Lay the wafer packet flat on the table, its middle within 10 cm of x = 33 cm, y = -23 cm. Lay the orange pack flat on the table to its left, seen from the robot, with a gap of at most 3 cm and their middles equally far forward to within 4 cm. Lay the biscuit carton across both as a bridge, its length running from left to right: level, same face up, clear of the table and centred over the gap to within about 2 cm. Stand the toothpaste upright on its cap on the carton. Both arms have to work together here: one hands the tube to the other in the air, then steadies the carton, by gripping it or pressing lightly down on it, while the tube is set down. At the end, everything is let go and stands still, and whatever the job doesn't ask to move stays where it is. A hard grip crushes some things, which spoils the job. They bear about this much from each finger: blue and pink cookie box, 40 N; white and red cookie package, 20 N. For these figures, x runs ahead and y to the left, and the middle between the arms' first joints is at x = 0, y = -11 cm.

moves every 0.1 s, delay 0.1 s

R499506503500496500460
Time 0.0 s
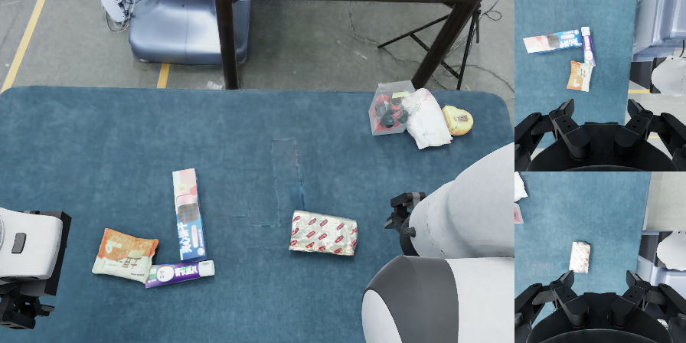C567 R554643276500600502503502400085e558561156 L428647269500600497502497400085e432560153

R498512506500492500460
R496525512500485500463
R496532516499480500472
R494541520499475500481
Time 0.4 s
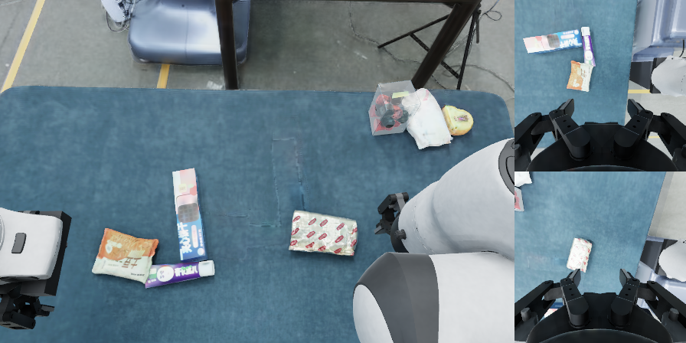C567 R553650279500600502519502402060e559559161 L428647269500600497502497400085e432560153

R494545523500471500490
R492548524500469500500
R493547523500469500500
R493546524500470499500
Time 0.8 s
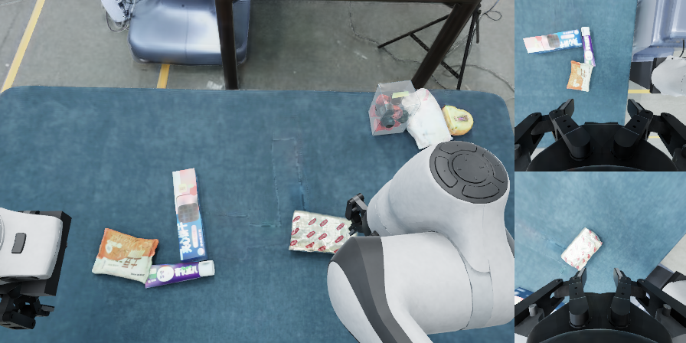C567 R550666286500600501554501416045e561554177 L428647269500600497502497400085e432560153

R493546525500470500500
R493547524499470500500
R493547525499470500500
R493541522500474500500
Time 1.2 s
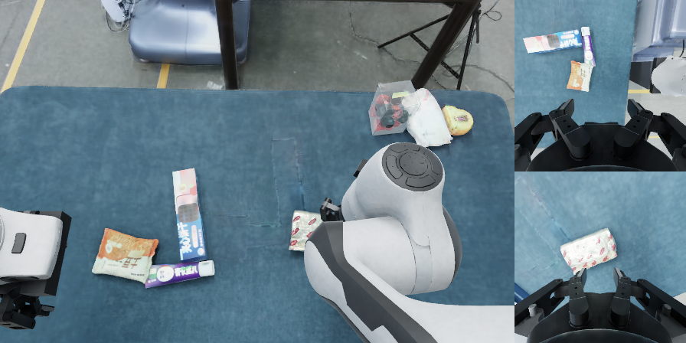C567 R547686295500600501586500449045e557553201 L428647269500600497502497400085e432560153

R493536519500478500500
R496524513500484500500
R497516509500489500500
R498507504500494501500
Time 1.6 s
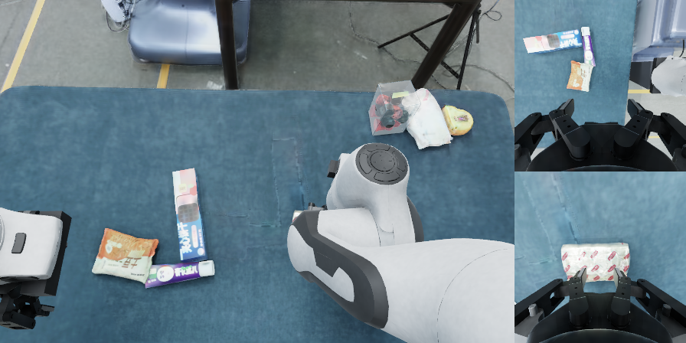C567 R544701303501600500598499481045e551557220 L428647269500600497502497400085e432560153

R500502501
hold
hold
hold
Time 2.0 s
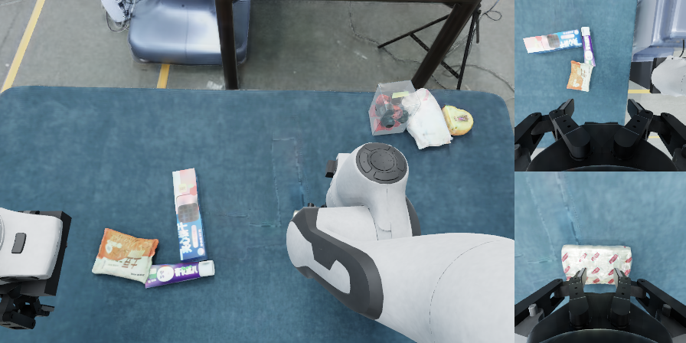C567 R545702304500600500599500485045e551558222 L428647269500600497502497400085e432560153

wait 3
R498508500
R497518499499501500500
R497525500
R497525501
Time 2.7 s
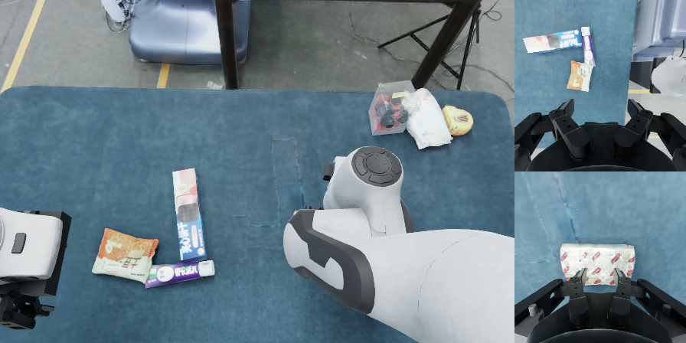C567 R544706303500600499599500484045e549559225 L428647269500600497502497400085e432560153

R498514502
R499507501
R501502501
R501504501
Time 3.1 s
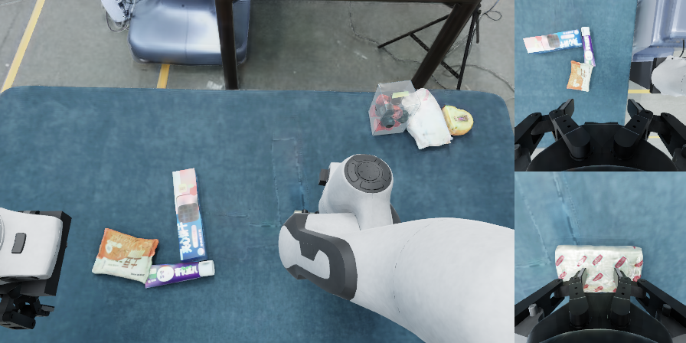C567 R543712303500600499599500484045e548562230 L428647269500600497502497400085e432560153

R500505501
R499506501
R499505501
R500506501
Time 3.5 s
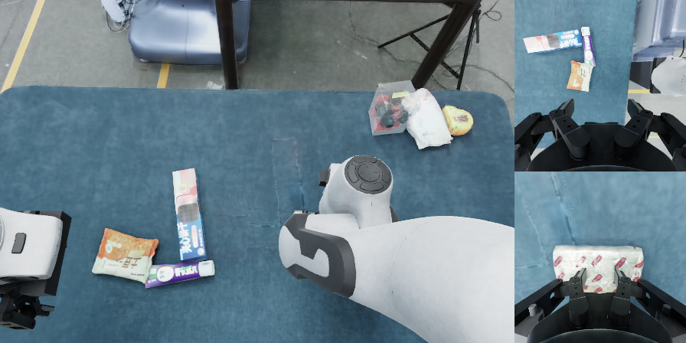C567 R543713303500600499599500484045e548562231 L428647269500600497502497400085e432560153

R500506501
R500506501
R499505500500503499500
R498504499500505499500
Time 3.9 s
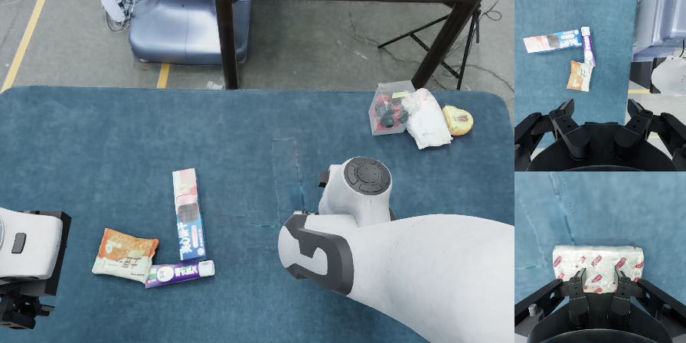C567 R543714303500600499599500484045e547563232 L428647269500600497502497400085e432560153

R496505497500509499500
R495505494500512499500
R494505492500516500500
R493504490500518500500
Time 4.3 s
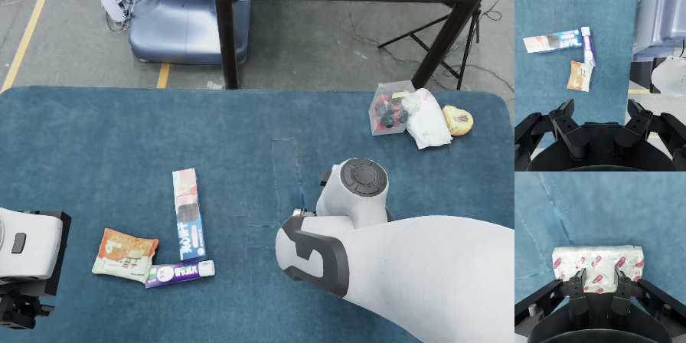C567 R542714303500600500595500469045e546563232 L428647269500600497502497400085e432560153

R492504488499519499500
R492503488499519499500
R492502488499519499500
R493502489500519500500
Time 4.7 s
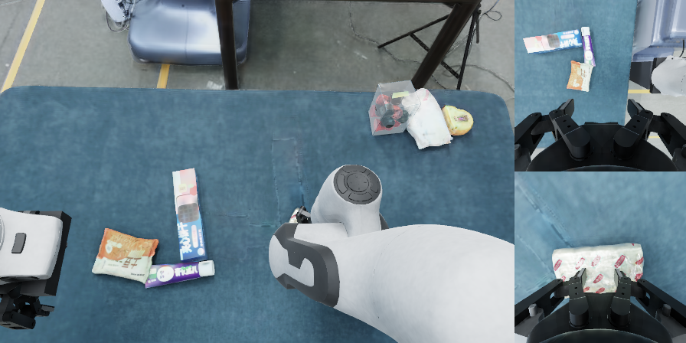C567 R539714300500600500582500443045e544562230 L428647269500600497502497400085e432560153

R493503489500519500500
R493504490500519500500
R493505490499519499500
R493504489499519499500
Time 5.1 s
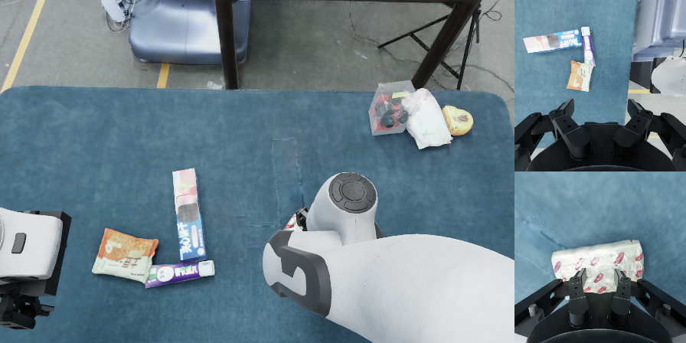C567 R536714297500600500563500422045e543561228 L428647269500600497502497400085e432560153

R493504488499519499500
R493504488499519499500
R493505488500519499500
R493504488500519499500
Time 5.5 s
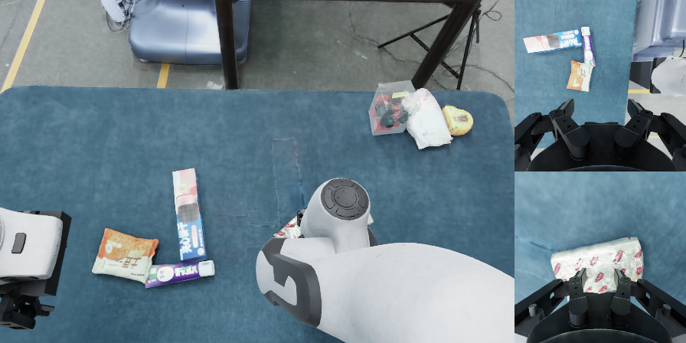C567 R534714294500600500539500408045e541561227 L428647269500600497502497400085e432560153

R493503488499519500500
R492502488499518500500
R495502491499510499500
R496502492499509499500
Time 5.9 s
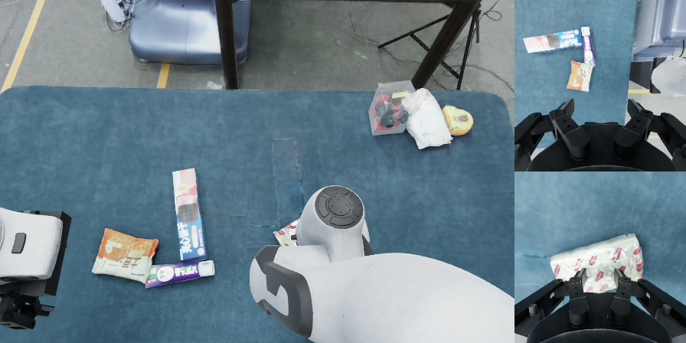C567 R531714291500600500514500401045e540560225 L428647269500600497502497400085e432560153

R497503493499513499500
R497503493499512500500
R496504492500511499500
R495504491500512499500
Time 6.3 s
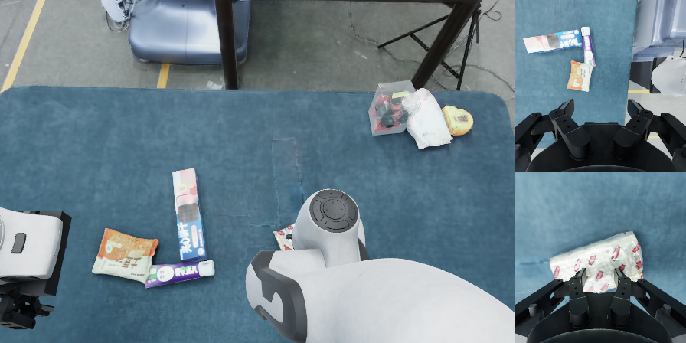C567 R529714290500600500498500400045e539560224 L428647269500600497502497400085e432560153

R496504491500510499500
R497503492499507500500
R499503494499504500500
R499502495
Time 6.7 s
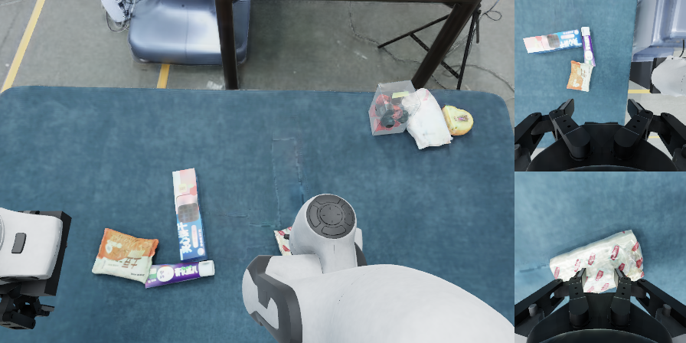C567 R528714289499600500486500401045e539560223 L428647269500600497502497400085e432560153

R500502495
R500502495
R500500500500500500500
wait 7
R500500500500503500500
R500501500500506500500
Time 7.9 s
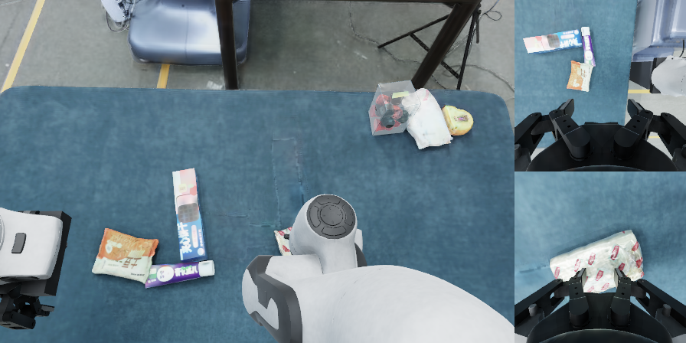C567 R528714288499600500484500401045e539560223 L428647269500600497502497400085e432560153

R500503500500510499500
R501504500499513499500
R501505500499511499500
R501505500499508499500
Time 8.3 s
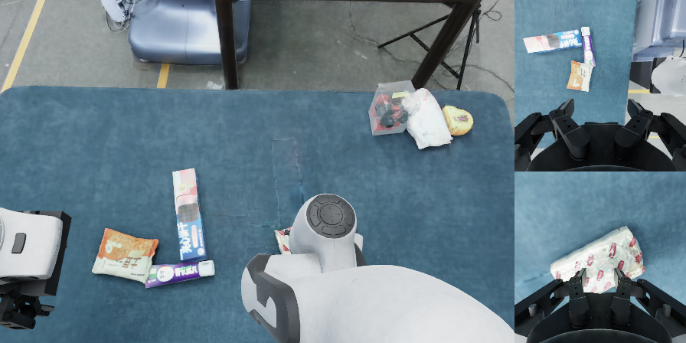C567 R528714289499600500470500405045e538560223 L428647269500600497502497400085e432560153

R501504500500505499500
R501504499
R502503499
R502503499
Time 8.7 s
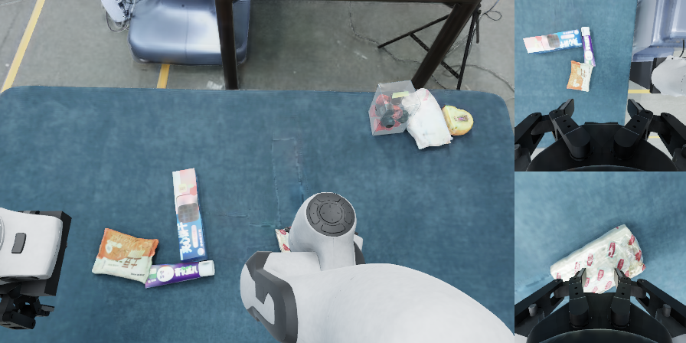C567 R528714289499600500464500407045e538560223 L428647269500600497502497400085e432560153

R500500500500500500500
hold
R500499500
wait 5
R500491500500497500500
R500482500500494500500
R495468501500488500500
R491462502500482500500
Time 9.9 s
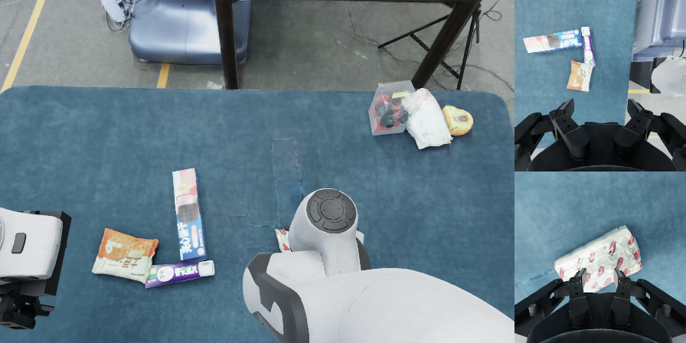C567 R527711290499600500469500405045e540559221 L428647269500600497502497400085e432560153

R478471508500475500537
R469483513500471500537
R460496518500469499534
R458499518500469499526
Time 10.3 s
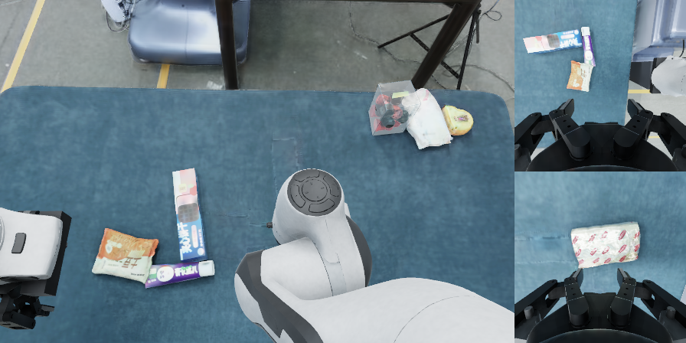C567 R517699293499600501511501401061e546556214 L428647269500600497502497400085e432560153

R460499519499470500517
R461499519499470500509
R459499519499469500500
R459500518500469500500
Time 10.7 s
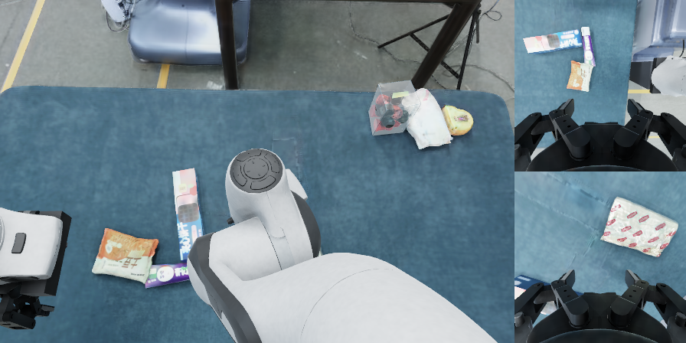C567 R500698300500600500555500416082e536559219 L428647269500600497502497400085e432560153

R459500518499470501500
R460499519499470501500
R459499520499469500500
R459499519500469500500
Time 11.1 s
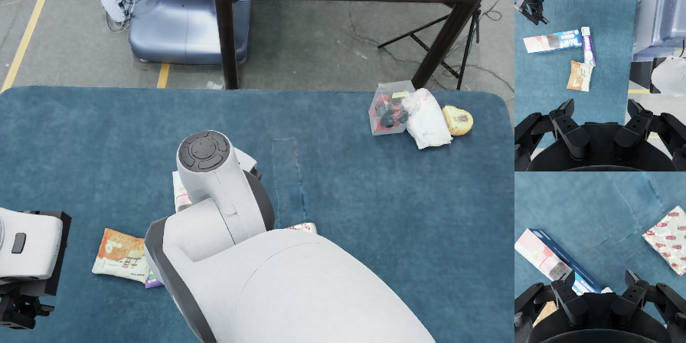C567 R483698307500600500587500450082e528564225 L428647269500600497502497400085e432560153

R459500518500469500500
R460500519499469500500
R471505515499473500500
R482511510499477500500
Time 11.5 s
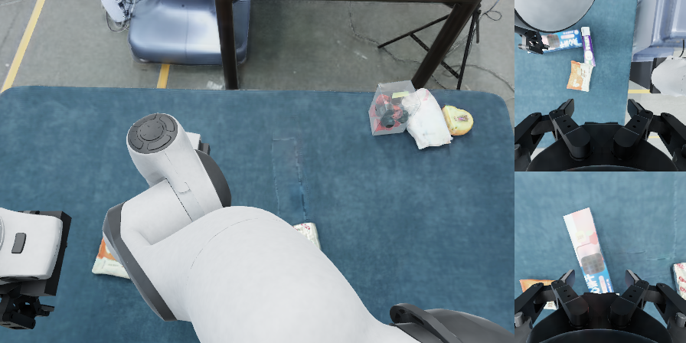C567 R466698313500600500600500495082e522570231 L428647269500600497502497400085e432560153

R495514504500484500500
R498511502500489501500
R499505501500494501500
hold
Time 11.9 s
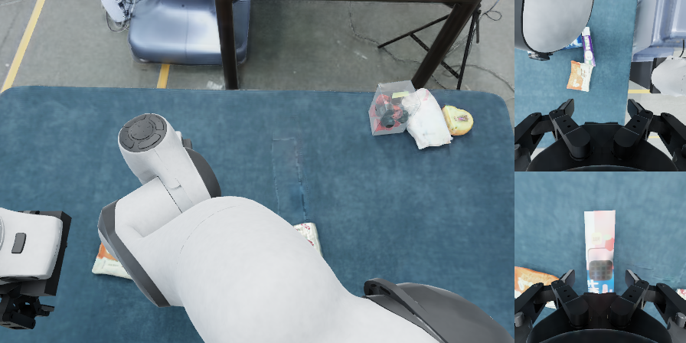C567 R463702315501600500599499517082e520574235 L428647269500600497502497400085e432560153

hold
hold
hold
hold
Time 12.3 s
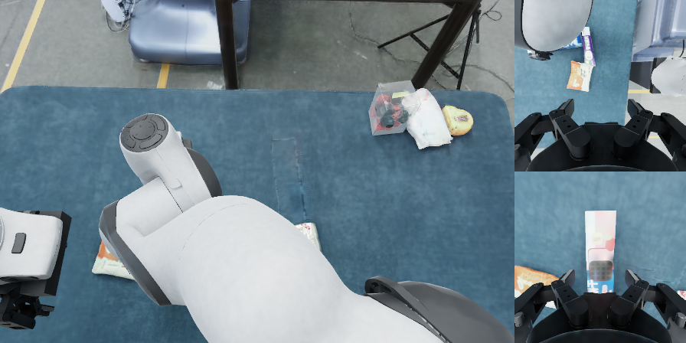C567 R463703315500600500598500517082e520574236 L428647269500600497502497400085e432560153

hold
R499508500
R500516500
R500527500
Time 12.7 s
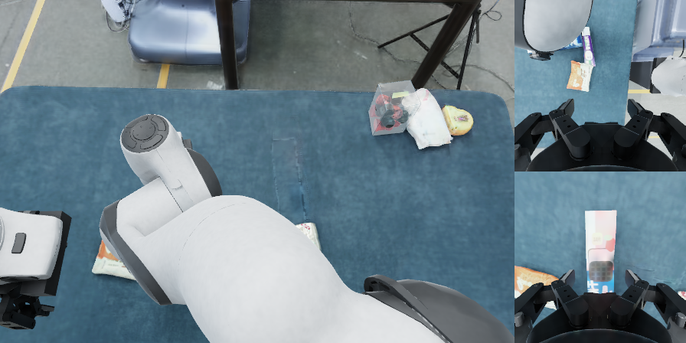C567 R463704315500600500598500517082e520575236 L428647269500600497502497400085e432560153

R500531501
R499527501
R499521501
R499509501
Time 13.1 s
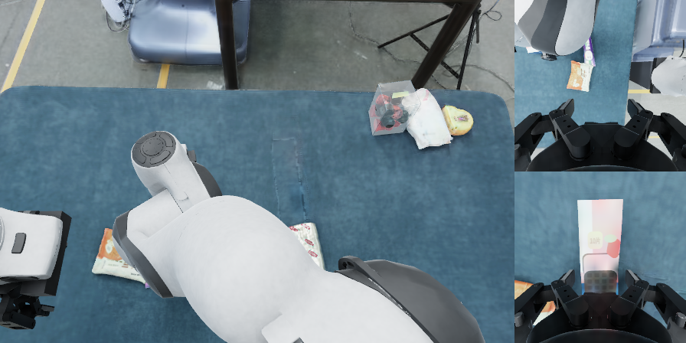C567 R463716315500600500598500517082e517580240 L428647269500600497502497400085e432560153

hold
R500498500501500500460
R501499499501500500460
R501499499500500500460
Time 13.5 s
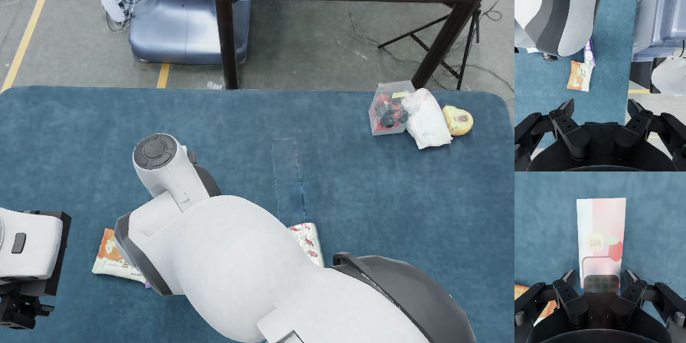C567 R463718315500600500598500517075e516581241 L428647269500600497502497400085e432560153

R501499500500501500460
R500499500500501500460
R500500500500500500460
R500501499500500500460
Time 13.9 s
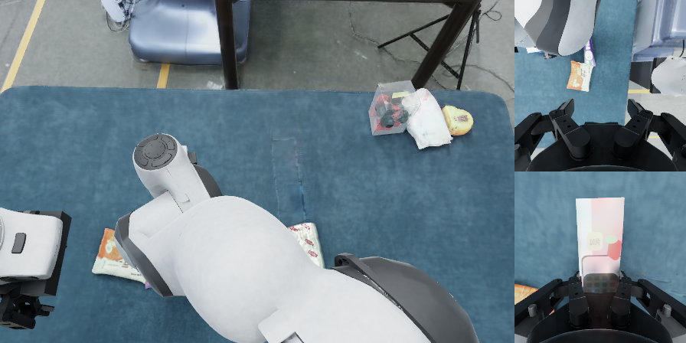C567 R463717315500600500599500517046e516581241 L428647269500600497502497400085e432560153

R500501499500500500460
R500501499500500500460
hold
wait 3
R500491499 L500506502500496500460
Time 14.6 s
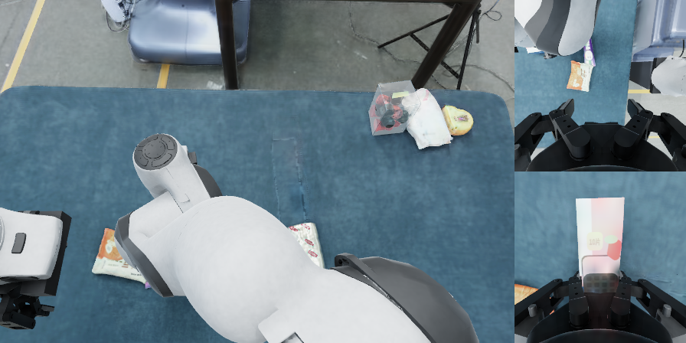C567 R463717315500600500599500517046e517581241 L428647269500600497502497400085e432560154

R500482499 L500511504500492500460
R501460500 L500523509500486500463
R503446500 L500531513500481500473
R524450495500511499490 L500540516501475501483
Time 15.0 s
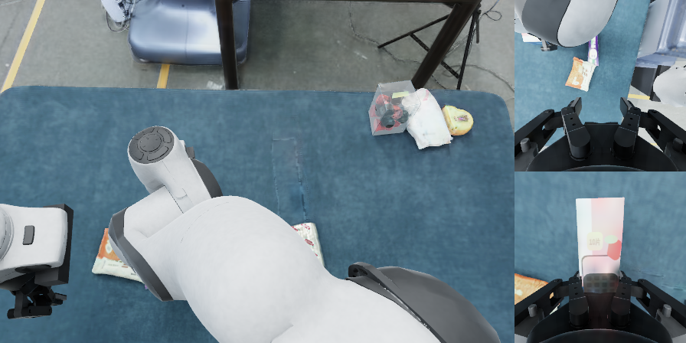C567 R463707315499600500599500517046e520576237 L428653271500600497518497402057e433558158

R544463490500521499490 L501544518501471501493
R562482487500526500490 L501546518501471501500
R562488486501528501490 L500546519501471500500
R562492485501528501490 L499545519501470501500
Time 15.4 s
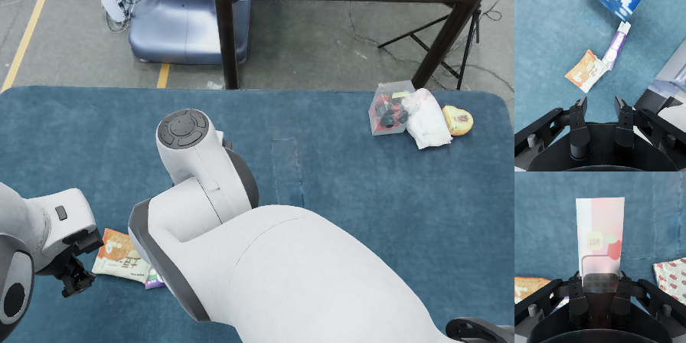C567 R482694311500600500599500485046e531565228 L428671278500600498557498418045e435554174

R562492485501528500490 L500545518501470501500
R562490486501528500490 L501545519500471501500
R563490487501528500490 L500545519501471500500
R562490486501528500490 L499539518501474501500
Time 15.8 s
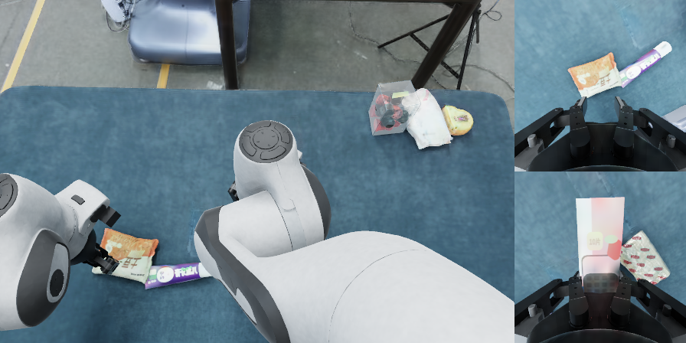C567 R508692305500600500584500445046e542558219 L427690285501600499587499451045e434553195

R562491486500528500490 L500534515501478501500
R562490487500528500490 L501523510500485501500
R563491487501529500490 L500517508500490500500
R563490486501529499490 L499507504500495500500
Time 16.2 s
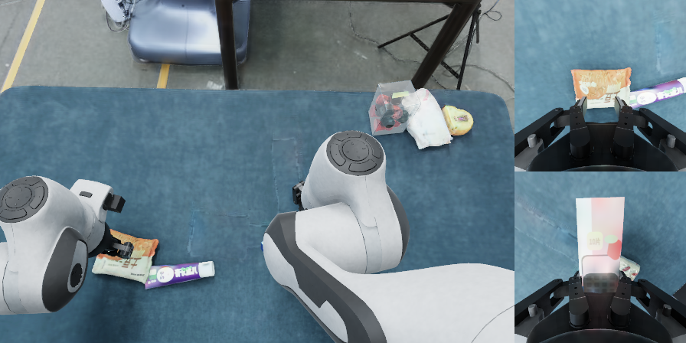C567 R531689301499600500558500418046e553554211 L427702290500600500597500476045e429555211

R563490485501528499490 L499502502
R558491488500526500490
R554492489500524500490
R538494492500517500490
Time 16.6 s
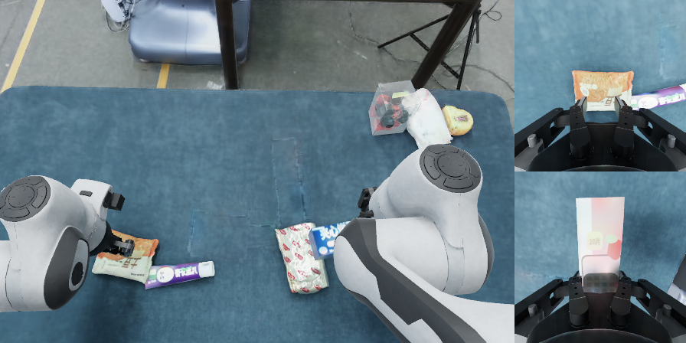C567 R558686295499600500519500402046e561553201 L427703291500600500598500480045e429556213

R526494494500511499490
R510496498500505499490
R504497501
R500498501
